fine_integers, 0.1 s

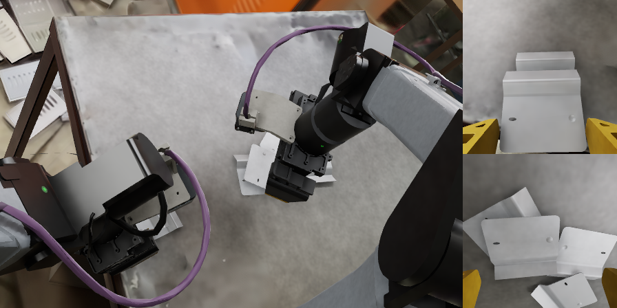R 287 -443 45, 11 -6 -99, 90 -43 13, 86. L 210 -212 43, 23 -60 -77, -94 -34 -1, 59. Camera -5 1 714, 36 -45 -82, -18 -89 41
28660,-44266,4486,25621,16192,987,8618,21007,-21250,4268,21643,-15203,7911,5912

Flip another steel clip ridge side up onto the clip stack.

28556,-44292,4382,25640,16236,972,8740,21158,-21475,4366,21563,-15093,8038,5284
